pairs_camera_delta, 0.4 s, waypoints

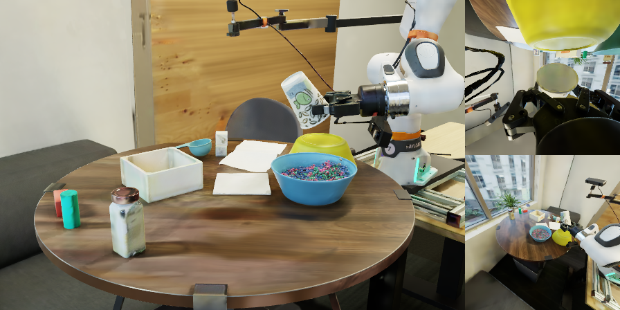R 187 -116 1213, -99 8 10, -7 32 -94, 82. Camera 431, 0 -95 -32

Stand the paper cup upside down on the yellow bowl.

position x=+2 y=+13 z=+3 rotation rx=+0.2 ry=+0.2 rz=-0.3 grip=-1
